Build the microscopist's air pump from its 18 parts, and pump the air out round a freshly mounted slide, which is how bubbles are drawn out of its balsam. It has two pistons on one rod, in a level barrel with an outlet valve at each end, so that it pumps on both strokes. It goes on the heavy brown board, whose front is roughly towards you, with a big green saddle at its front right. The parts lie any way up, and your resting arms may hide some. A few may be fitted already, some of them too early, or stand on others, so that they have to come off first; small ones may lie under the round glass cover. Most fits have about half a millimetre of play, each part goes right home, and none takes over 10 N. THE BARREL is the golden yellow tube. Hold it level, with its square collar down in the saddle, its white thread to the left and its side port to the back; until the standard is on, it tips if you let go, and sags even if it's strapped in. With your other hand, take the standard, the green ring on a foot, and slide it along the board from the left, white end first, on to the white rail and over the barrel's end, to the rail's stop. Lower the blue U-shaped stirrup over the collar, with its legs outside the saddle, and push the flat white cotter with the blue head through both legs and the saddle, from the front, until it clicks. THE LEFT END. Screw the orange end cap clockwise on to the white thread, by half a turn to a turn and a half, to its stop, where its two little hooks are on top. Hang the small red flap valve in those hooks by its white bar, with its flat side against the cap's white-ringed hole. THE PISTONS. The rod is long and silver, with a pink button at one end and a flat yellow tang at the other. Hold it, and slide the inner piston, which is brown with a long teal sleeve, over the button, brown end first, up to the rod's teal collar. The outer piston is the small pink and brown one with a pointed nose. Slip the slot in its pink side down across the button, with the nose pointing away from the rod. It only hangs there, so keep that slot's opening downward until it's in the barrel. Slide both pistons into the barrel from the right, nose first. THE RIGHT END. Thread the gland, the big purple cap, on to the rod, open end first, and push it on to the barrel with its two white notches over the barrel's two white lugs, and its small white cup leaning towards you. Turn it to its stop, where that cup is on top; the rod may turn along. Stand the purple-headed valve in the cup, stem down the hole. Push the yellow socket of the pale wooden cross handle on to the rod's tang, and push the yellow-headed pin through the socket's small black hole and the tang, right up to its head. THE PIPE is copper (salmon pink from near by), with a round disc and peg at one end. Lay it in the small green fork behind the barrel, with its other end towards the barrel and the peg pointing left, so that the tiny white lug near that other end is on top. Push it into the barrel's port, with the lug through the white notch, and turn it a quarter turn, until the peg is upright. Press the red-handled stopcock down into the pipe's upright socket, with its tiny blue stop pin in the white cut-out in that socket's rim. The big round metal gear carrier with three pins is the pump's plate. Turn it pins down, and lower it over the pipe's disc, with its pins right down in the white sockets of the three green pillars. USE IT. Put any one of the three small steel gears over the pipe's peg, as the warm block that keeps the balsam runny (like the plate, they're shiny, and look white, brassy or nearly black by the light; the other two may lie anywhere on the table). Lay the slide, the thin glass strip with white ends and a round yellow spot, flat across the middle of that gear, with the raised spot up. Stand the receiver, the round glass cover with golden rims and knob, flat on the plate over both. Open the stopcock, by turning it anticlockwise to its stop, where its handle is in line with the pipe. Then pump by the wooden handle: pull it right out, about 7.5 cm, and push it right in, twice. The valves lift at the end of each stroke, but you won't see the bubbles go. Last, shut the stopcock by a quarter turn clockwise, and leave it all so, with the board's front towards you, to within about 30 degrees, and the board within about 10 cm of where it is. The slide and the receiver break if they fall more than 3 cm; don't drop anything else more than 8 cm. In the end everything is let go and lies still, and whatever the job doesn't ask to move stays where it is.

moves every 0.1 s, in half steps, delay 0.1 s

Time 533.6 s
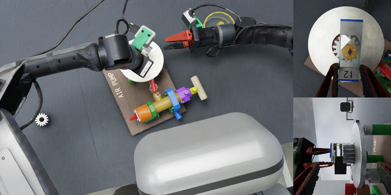C580 R516730335402500481500600500067 L496722321516596522583500444025

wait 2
L500504500
L499506502
L500510500
L500512500
L500510500
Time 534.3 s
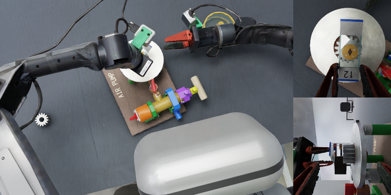C580 R516730335402500481500600500067 L496722321515596523583500444025

L501512498
L501514498499498498490
L501516498
L501512498
L501512498
